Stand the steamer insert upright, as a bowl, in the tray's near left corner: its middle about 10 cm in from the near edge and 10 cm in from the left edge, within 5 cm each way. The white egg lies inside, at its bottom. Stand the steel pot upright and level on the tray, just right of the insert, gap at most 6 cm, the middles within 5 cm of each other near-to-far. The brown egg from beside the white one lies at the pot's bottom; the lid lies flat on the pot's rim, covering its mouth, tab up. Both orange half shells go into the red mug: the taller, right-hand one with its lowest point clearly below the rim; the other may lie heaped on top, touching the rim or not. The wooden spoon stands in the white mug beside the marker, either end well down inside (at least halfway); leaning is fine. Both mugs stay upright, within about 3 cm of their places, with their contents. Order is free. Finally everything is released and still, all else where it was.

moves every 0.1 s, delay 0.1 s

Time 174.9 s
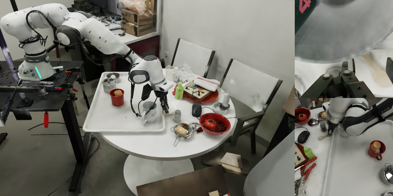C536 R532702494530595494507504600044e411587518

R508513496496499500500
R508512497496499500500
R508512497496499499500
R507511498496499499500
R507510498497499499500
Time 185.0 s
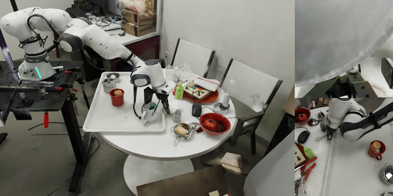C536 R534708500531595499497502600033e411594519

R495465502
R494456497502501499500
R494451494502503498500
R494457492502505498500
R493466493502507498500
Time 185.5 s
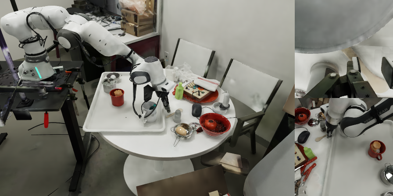C536 R534700496532595498498502600033e410589517

R493475495502507499500
R494480495502507499500
R496482495501506498500
R497481494501506498500
R497480493501506498500
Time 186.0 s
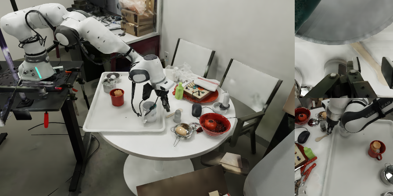C536 R533698493531595497504501600033e410585516

R498480496501505498500
R498480498501504498500
R499481501502503498500
R499481502502503498500
R499482502502503498500
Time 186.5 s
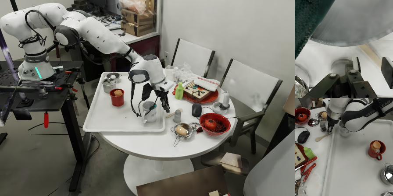C536 R533698491531595496507502600033e410584515

R499482503502502498500
R497485504
R494491506
R492499509
R491506510
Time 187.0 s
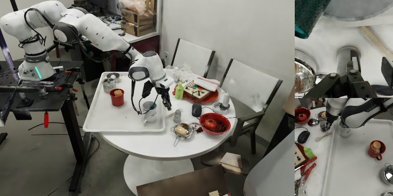C536 R534691489534594496510501600033e409581515

R493509509
R496507505
R500504501
R502500499
R503499498
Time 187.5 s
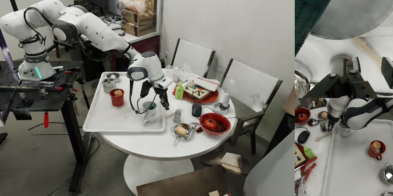C536 R532694492533594497509500600033e409579514

R503499499
R503500499
R503500499
R503500499
R503500499
R502500499
R501501499
R501502500
R501502500
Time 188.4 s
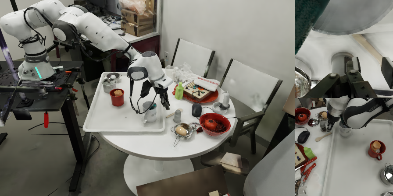C536 R532693492533594497509500600033e409580514

R500502500
R500503500
R504511501499504500519
R509519501499508500519
R511526500499510500516
R512529499499510500506
R511530498499508499500
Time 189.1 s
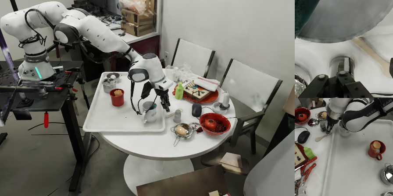C536 R534698493533594496514499599052e410585516

R510529496499506499500
R508523494498504500500
R507518494498504500500
R507511495498503500500
R506507496
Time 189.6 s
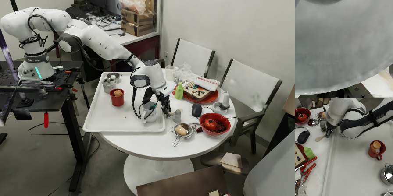C536 R536707492533594495517500598051e410597519

R505506497
R504505497
R503504497
R502503497
R500503503499500500500
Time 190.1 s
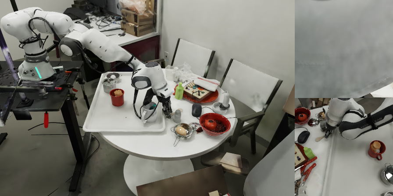C536 R537708492534594494518500598051e410602521

R499503508500499500500
R498503512500498500500
R497503515500497501500
R496503518500494501500
R494503519500493501500
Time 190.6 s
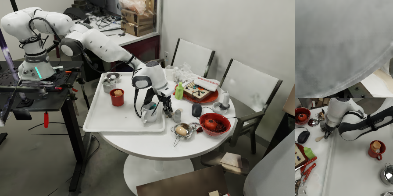C536 R538708494534594494516500599051e410602522

R493503519500491501500
R491503518500491501500
R490504517500491501500
R489504516500490501500
R488504515501490502500
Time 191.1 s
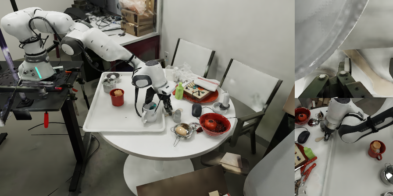C536 R538708500535594497506501600051e410601522

R487504515501490502500
R488504512501492502500
R488504509500494502500
R489504507500496502500
R489504506500497502500
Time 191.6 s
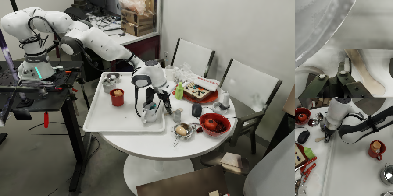C536 R538708502535594500499501600051e410599521

R489504505
R489504505
R490505505
R491505504
R492505504
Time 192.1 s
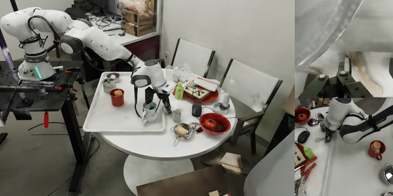C536 R537708502535594500497501600051e411597520

R494505504e502494503
R496504503
R497504502
R498504501
R499504501
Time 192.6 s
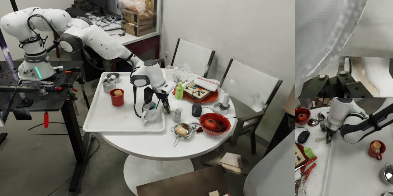C536 R535708503534594501496500600051e411595520

R500504501
R500504501
R500504501
R500504501
R500504501500500500460
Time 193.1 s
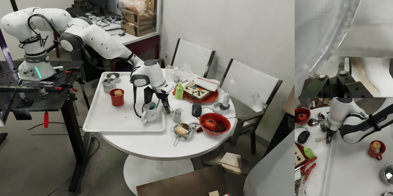C536 R535708503534594501496500600051e411595521

R500504501500500500460
R499504500500500500460
R498503499500500500462e500500500
R498503499500501500472
R500500500500500500500
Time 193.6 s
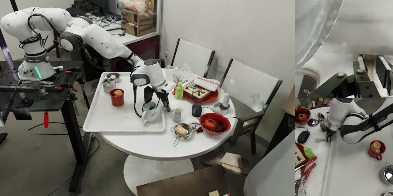C536 R536708504534594501496500600015e411594521

R500500500500500500508
R500500500500500500508
R500500500500500500508
hold
hold
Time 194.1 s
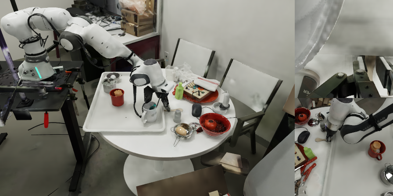C536 R535708504534594501496500600020e411593521

hold
R500500500500500500481
R500500500500500500481
R500500500500500500484
R500500499500500500489
R500500499500500500489
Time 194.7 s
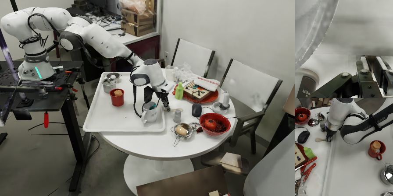C536 R535707504534594501496500600012e411593521

R500500499500500500489
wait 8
R503499500
R506498501
R508496502500501499490
R511495503
R513494504
R516493505500501498490
R518488505500501497490
R519485505500502497490
R517480505501502497490
R515475505501503497490
R513471505501503498490
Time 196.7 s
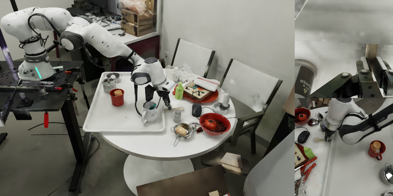C536 R538705505536593501495501600012e411593521

R512467506501504498490
R507462506499502500490
R503458505496499502490
R496456501490495505490
R490455496485491509490
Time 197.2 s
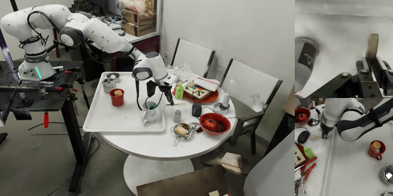C536 R541695505537593499493504600012e412586522

R485456494482489511490
R482458492481488512490
R481461492481487513490
R480463491481486514490
R480465491481485514490
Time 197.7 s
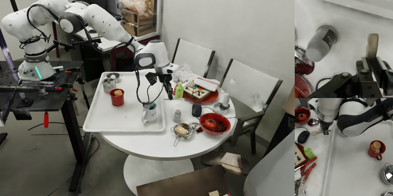C536 R535683501525595483476524594012e412573526

R481465492482485514490
R482466492482485515490
R483467492482485515490
R484467492483485516490
R484468493483485516490
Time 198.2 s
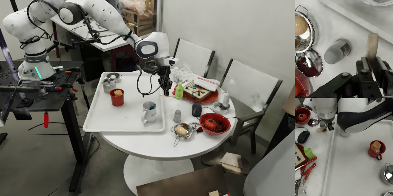C536 R528675497513594467455535582012e412566530

R485468493484485517490
R485468493484485517490
R486468492484485517490
R486468492485485517490
R486468492485486518490
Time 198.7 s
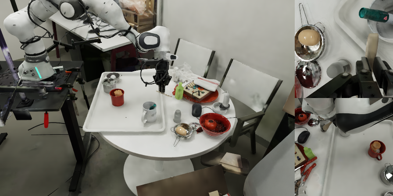C536 R521667493500587451433536565012e412562535

R486467492486487518490
R486467492486487519490
R486467491486487519490
R486467491487487520490
R485467491487488520490
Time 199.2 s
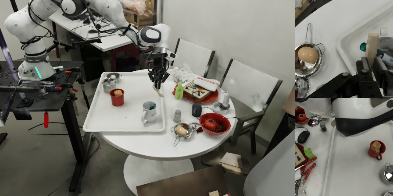C536 R513659488488577437415525547012e412560539

R485469491488489519490
R487472492490491516490
R488475494491492513490
R492479497493494509490
R495486500495495507490
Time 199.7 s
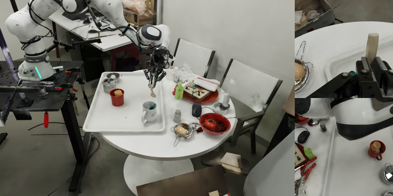C536 R506653483479565427407509534012e411559542

R497491502496496505490
R498494503496497505490
R499496504495497504490e501503511
R501497504495497504490
R502499504495497504490
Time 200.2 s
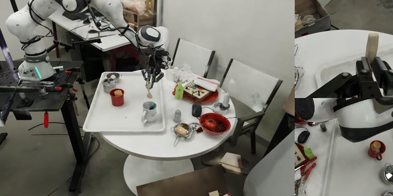C536 R503653482477561424405502531012e411559543

R504500505497497502490
R506499505497498501490
R507496505
R509495505
R509494505
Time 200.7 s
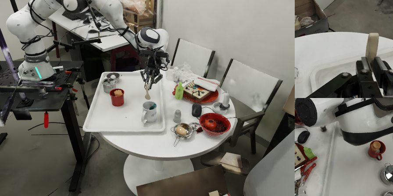C536 R501654482476559423404499529012e412559544

R509494505
R509495504
R507496503
R506497501
R504500499
R502501498
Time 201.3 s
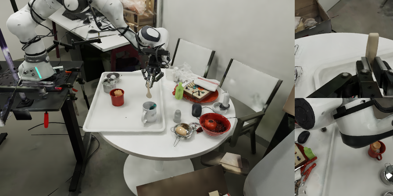C536 R503653483477558422404500528012e412560545

R501502498
hold
hold
hold
hold
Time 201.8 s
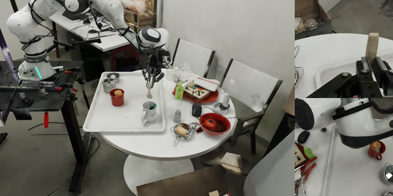C536 R504653483477557421404500528012e412562545

hold
R500508501498501498490
R500517502496502497490
R501525503495502497490
R502529504495501497490
R504530505496500498490
R504529505497500498490
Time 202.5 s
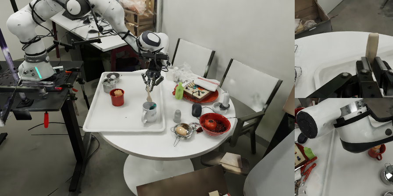C536 R503661484477555420405503530012e414566546

R505527504
R506527504
R506525504
R506523504
R506520504
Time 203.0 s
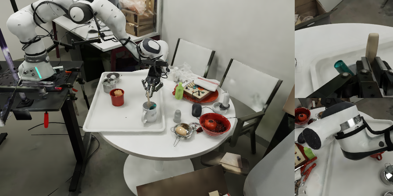C536 R503670485476554419405504530012e415574546

R506514503
R505511503
R504510503
R504510503
R503511503
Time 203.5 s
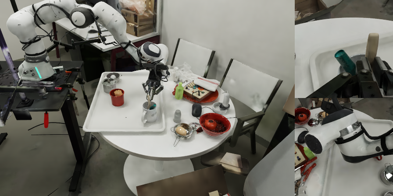C536 R504675485477553419405504529012e415579546

R503511503
R502510502
R502507502
R501505502
R501502501
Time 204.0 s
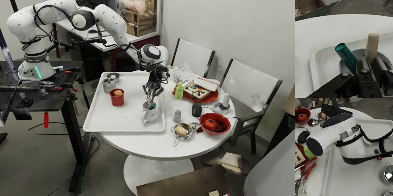C536 R504678486478553418404504529012e416582547

R501501501
hold
R500502501
R500502501
R500502502
R500501502
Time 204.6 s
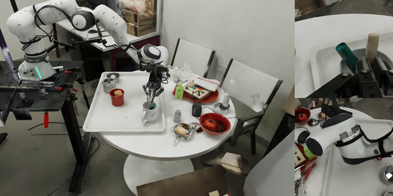C536 R505678486478553418405505529012e416582547

hold
hold
hold
hold
hold
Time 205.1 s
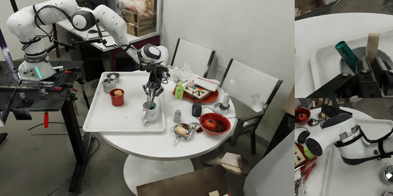C536 R505679486477554419405505530012e416583547

hold
R500500500500500500514
R500501500500500500513
R500501500500500500513
hold
hold
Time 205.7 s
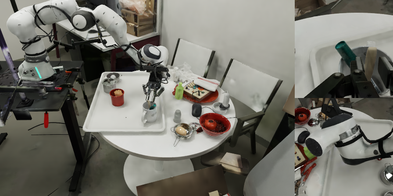C536 R505679486477554419405505530025e416583547

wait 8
R502493509
R505487519
R507479529
R507474534
R506459531
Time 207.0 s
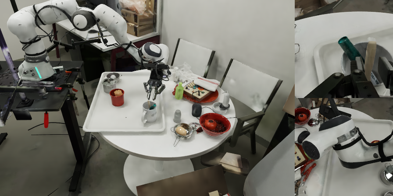C536 R507675492479553418405507529025e415582549

R504446526
R500431516502500502500
R497422510503500503500
R492441504503500504500
R488465502503500504500
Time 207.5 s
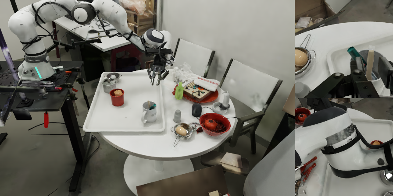C536 R512653499480553417405510530025e415575553

R486487502503500505500
R486498502502499505500
R487500503502499505500
R489498503502499504500
R491496503502499504500
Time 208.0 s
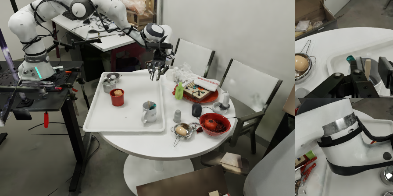C536 R510651499478553418405508530025e414569553

R492497501502499503500
R494499500
R496501498
R498503497
R501503497
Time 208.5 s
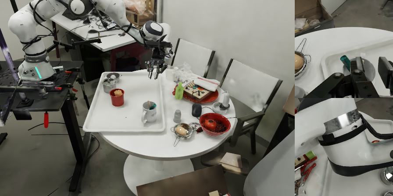C536 R508649500477554419405505530025e413566553

R503502497
R504501498
R504501499
R504501500
R504501500
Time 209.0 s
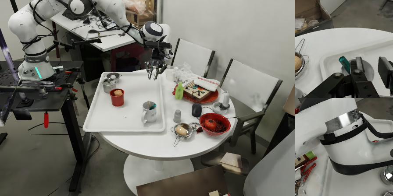C536 R508650499477554419405504530025e413565553

R504501500
R504501500
R503501500
R502501499
R502501499
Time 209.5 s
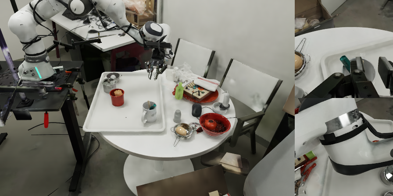C536 R508650499478554419405505529025e413566553

hold
hold
hold
hold
hold
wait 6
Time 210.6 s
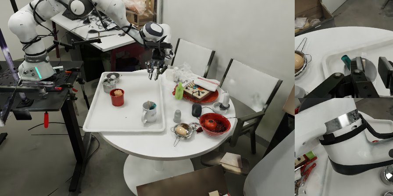C536 R509650499478554419404505529025e413566553

hold
hold
hold
hold
hold
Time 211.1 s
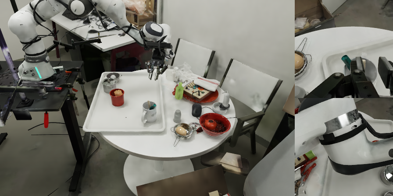C536 R509650499478554419404505529025e413566553

done
